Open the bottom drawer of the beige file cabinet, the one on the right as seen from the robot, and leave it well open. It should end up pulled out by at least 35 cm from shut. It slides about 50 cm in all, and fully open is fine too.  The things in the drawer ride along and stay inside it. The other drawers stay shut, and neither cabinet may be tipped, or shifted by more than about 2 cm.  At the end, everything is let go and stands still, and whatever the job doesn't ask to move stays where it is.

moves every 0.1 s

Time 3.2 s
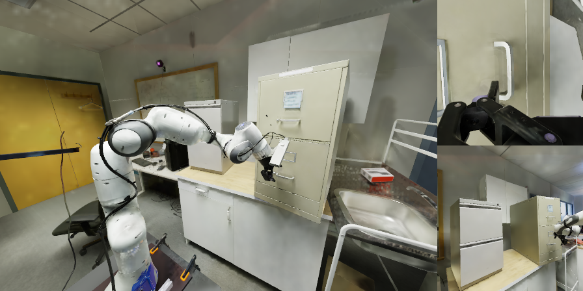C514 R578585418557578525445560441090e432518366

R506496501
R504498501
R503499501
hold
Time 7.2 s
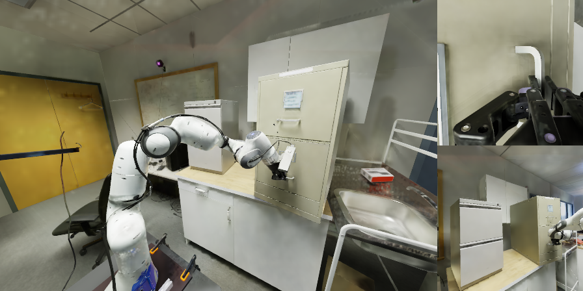C514 R592596429559577526447560441012e446525378

R465500462
R455500451
R455501451
R450501446500500503490
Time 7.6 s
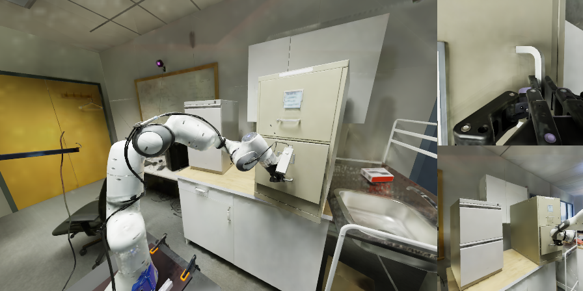C514 R587596423560576526448561441012e441523374

R448500444
R446500441
R452500448
R451500447
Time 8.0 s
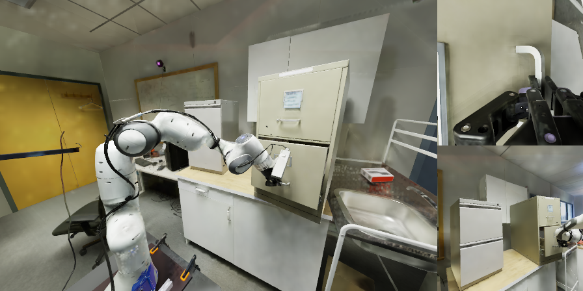C514 R578596414559576526448561441012e433519367

R450500446
R449500444
R454500450
R453500448
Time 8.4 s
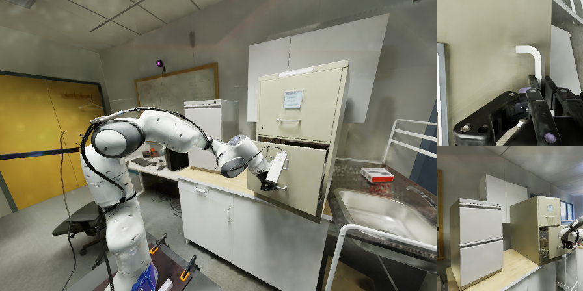C514 R570596404559577526447561441012e425517360

R452500447
R450500445
R455500451
R454500450
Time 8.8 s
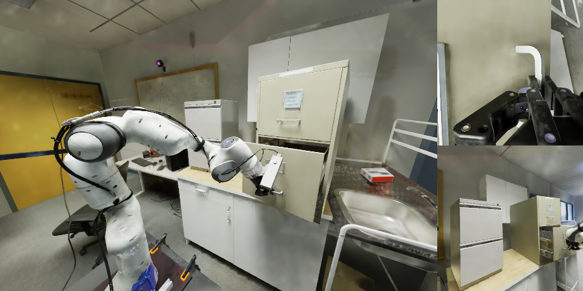C514 R561596395558577526447560441012e416516353

R453500448
R451500446
R456500452
R454500450
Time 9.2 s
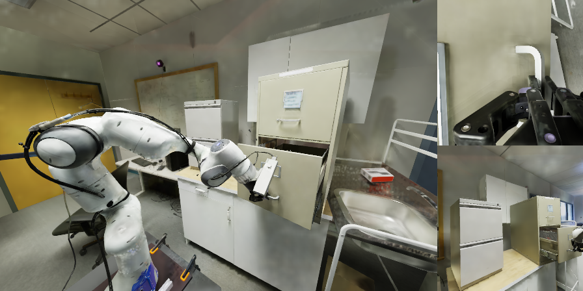C514 R553596386559577526447561441012e407516347

R453500449
R451500446
R456500452
R455500451
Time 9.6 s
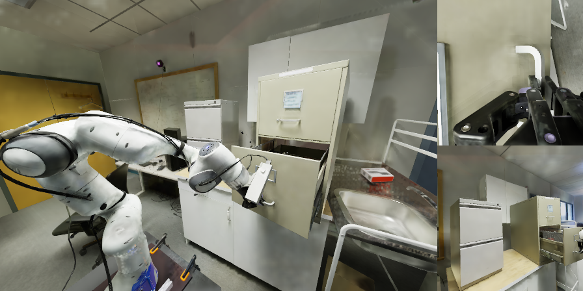C514 R545596376559577526447560441012e396519342

R454500450
R452500448
R458500454
R459500455
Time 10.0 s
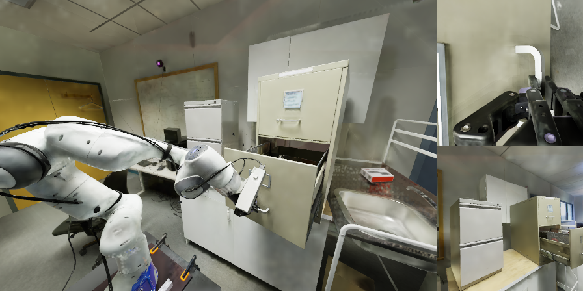C514 R536596367558577526447560440012e386522338

R462500459
R465500462
R469500466
R472500469
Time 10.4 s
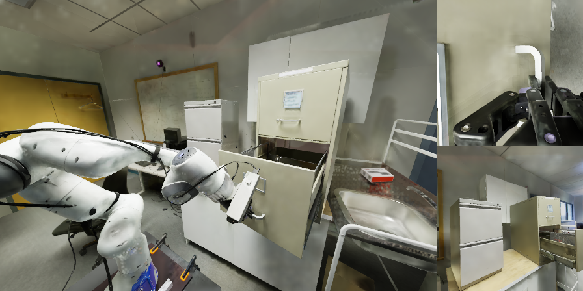C514 R529596360558577526447560440012e377526336

R475500473
R478500476
R480500478
R483500481
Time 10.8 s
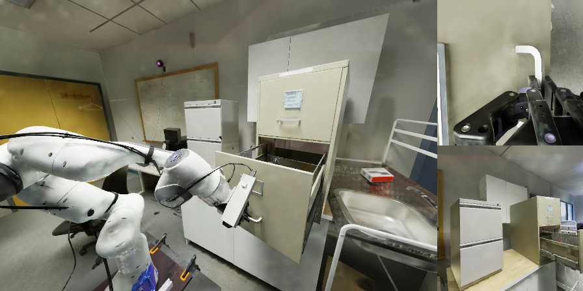C514 R526596356558577526447560440012e373528336

R487500486
R491500490
R494500493
R494500493
R494500493
R494500493
R494500493
R494500493
R494500493
R494500493
R494500493
R494500493
R494500493
R494500493
R494500493
R494500493
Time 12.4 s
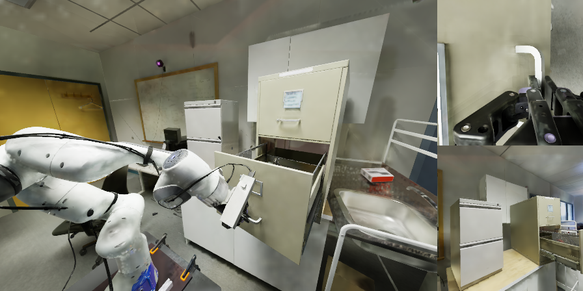C514 R526596356558577526447560440012e372529336

R493499493500501500528
R493499493500501500528
R492498493500501500527
R492499498501500501517
